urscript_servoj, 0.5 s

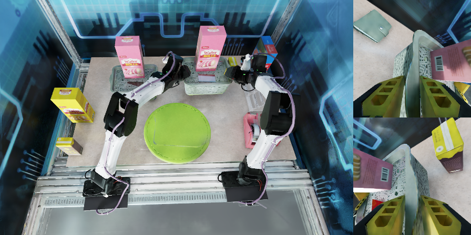R joints -11 108 77 -13 -35 20, 500 -296 145, 67 47 -58, 0 -77 -64, 24. L joints -36 131 109 -13 -1 -53, 517 -73 149, 67 -48 -57, 1 -76 65, 25. Camera -173 33 931, 48 -5 -87, -7 -100 2
servoj([-0.1835, 1.8843, 1.3359, -0.2341, -0.6194, 0.3567]) # right
rq_move(190) # right
servoj([-0.6289, 2.2792, 1.9013, -0.2219, -0.0136, -0.9296]) # left
rq_move(186) # left

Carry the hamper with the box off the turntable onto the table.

servoj([-0.1985, 1.9536, 1.2621, -0.0609, -0.6703, 0.3236]) # right
rq_move(255) # right
servoj([-0.6204, 2.3289, 1.8259, -0.0148, 0.0113, -0.9178]) # left
rq_move(255) # left
